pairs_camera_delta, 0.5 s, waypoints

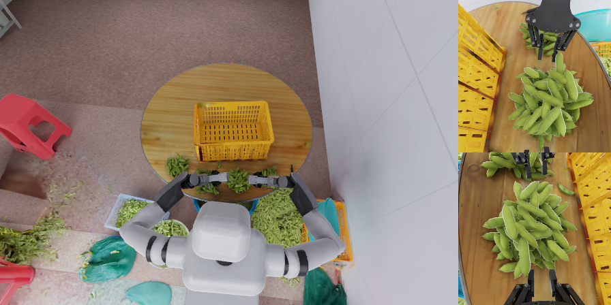R 128 151 1353, -58 4 81, 10 -99 12, 19. L -44 143 1352, 56 3 83, 11 99 -11, 19. Camera 1309, 2 -51 -86

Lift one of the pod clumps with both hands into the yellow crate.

R: position x=-12 y=+3 z=+5 rotation rx=-0.1 ry=-0.1 rz=+0.0 grip=-1 | L: position x=+12 y=+5 z=+3 rotation rx=-0.1 ry=+0.0 rz=-0.1 grip=-1
